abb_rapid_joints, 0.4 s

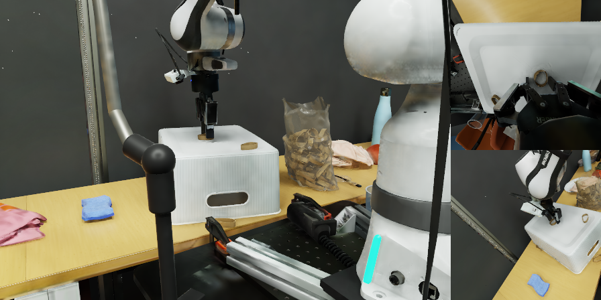R joints -5 21 7 -114 -6 134 110, 601 12 174, -2 -2 -100, 97 -24 -2, 54. Camera -262 457 372, 84 -49 -25, -50 -86 0
MoveAbsJ [-5.4,20.7,7.3,-113.9,-6.0,133.7,109.8], vmax, fine, tool0;
g_MoveTo 53.5;

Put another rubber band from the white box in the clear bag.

MoveAbsJ [-5.8,22.1,7.5,-113.4,-4.9,136.0,109.3], vmax, fine, tool0;
g_MoveTo 54.0;
